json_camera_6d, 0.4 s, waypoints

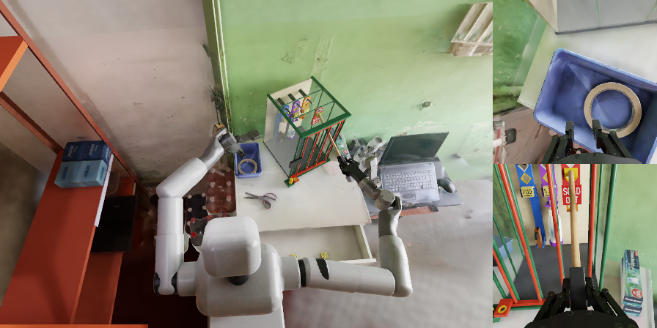R 449 -20 1226, -46 -67 58, 88 -41 23, 18. L -18 -61 1361, 29 13 95, 50 82 -27, 25. Camera 1241, -1 -52 -85
{"right": {"position": [0.449, -0.020, 1.226], "rotation": [-0.080, -0.618, -0.782, 0.882, -0.409, 0.233], "gripper": 0.018}, "left": {"position": [-0.018, -0.061, 1.361], "rotation": [0.815, -0.552, -0.173, 0.501, 0.823, -0.267], "gripper": 0.025}}

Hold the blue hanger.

{"right": {"position": [0.446, -0.026, 1.229], "rotation": [-0.079, -0.617, -0.783, 0.883, -0.408, 0.232], "gripper": 0.000}, "left": {"position": [-0.018, -0.061, 1.361], "rotation": [0.816, -0.552, -0.173, 0.501, 0.823, -0.267], "gripper": 0.026}}
